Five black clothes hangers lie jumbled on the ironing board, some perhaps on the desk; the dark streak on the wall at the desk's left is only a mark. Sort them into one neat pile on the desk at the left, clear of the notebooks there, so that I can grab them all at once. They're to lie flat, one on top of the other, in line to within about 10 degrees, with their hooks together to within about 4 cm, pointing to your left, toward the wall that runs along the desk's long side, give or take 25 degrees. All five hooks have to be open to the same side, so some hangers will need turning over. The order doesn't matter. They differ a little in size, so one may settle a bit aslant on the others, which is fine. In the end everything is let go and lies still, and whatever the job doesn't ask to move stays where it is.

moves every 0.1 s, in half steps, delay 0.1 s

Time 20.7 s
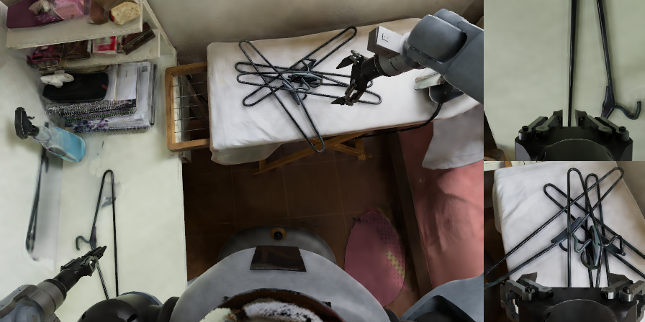C575 R540701350451586514520496598103e618601268 L369721241510585551403520486019e401604142

hold
R492512501498500500460
R484524501498500500460
R482528502500500500460
R484526503500500500460
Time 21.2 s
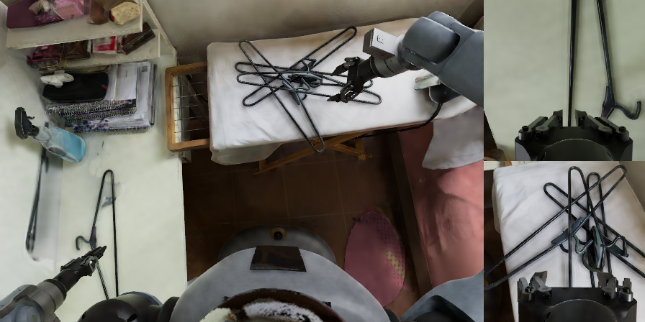C575 R538704351451586513520496598069e617602270 L369721241510585551403520486019e401604142

R484524503500500500460
R484524505500500500471
R486524505500500500486
R486524505500500500495
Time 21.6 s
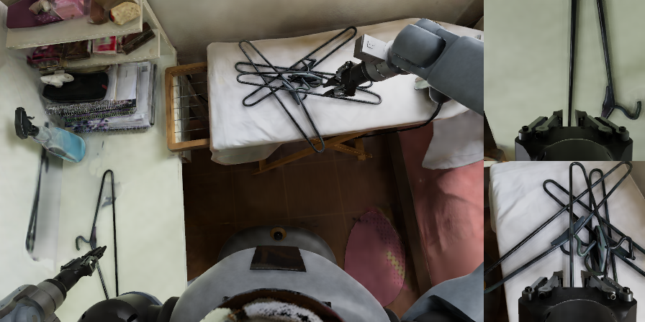C575 R535709351451586513520497598025e615605272 L369721241510585551403520486019e401604142

R484524505
R484524505
R488520505
R490516505
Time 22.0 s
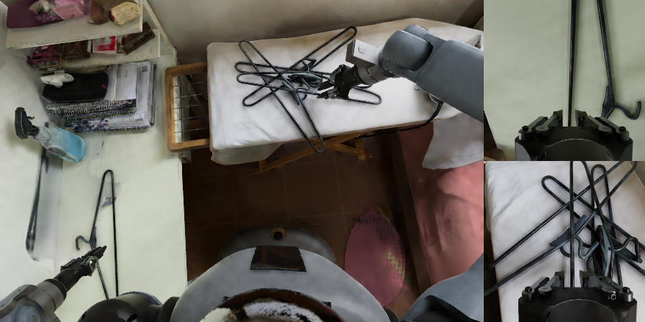C575 R532714352451586513520497598022e612607275 L369721241510585551403520486019e401604142

R492508505
R494504503
hold
hold
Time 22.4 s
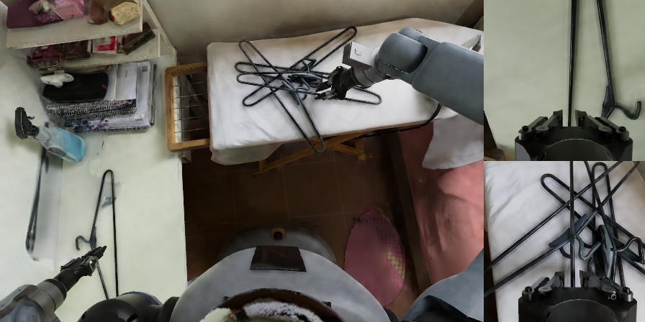C575 R531716352451586513520497598022e611608276 L369721241510585551403520486019e401604142

R498500502500500502479
R498498502500500502479
R500500502500500500488
R500500500500500500494
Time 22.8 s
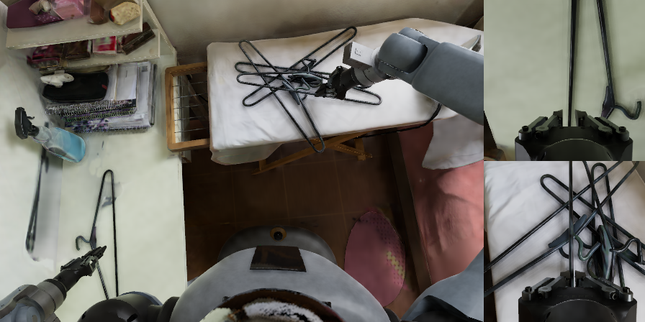C575 R531716352451586513520497598008e611608276 L369721241510585551403520486019e401604142

R500500500500500500494
R500500500500500500494
R500494500
R500488500
R500472500
R500460500
R498444502
